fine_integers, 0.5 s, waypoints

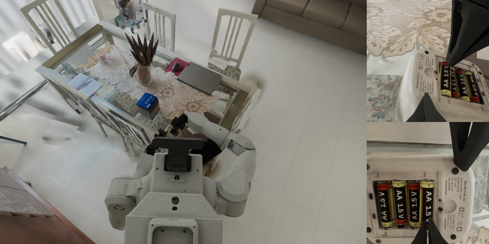R 560 53 80, 1 39 -92, 45 82 36, 2. L 517 113 79, 84 -43 -34, -46 -89 0, 0. Camera -101 -11 1387, 48 0 -88, 3 -100 2
55951,5298,8027,-6990,-29122,-6022,170,51650,11254,7928,23081,-5575,16169,0

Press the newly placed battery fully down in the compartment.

55440,6022,6410,-6843,-29115,-5998,372,51451,11321,6989,23464,-5546,15803,0
